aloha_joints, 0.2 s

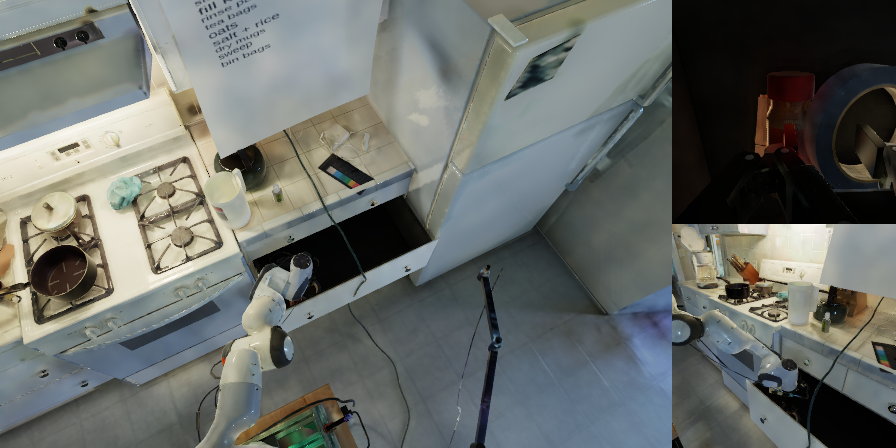R joints -23 98 -18 -46 39 140 136, 581 -371 -410, 7 8 -99, -12 -99 -9, 48. Camera -61 -250 1436, 42 -20 -89, -43 -90 0
[-0.407, 1.702, -0.317, -0.804, 0.679, 2.450, 2.378, 0.54]

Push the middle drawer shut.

[-0.403, 1.691, -0.317, -0.822, 0.680, 2.447, 2.372, 0.54]
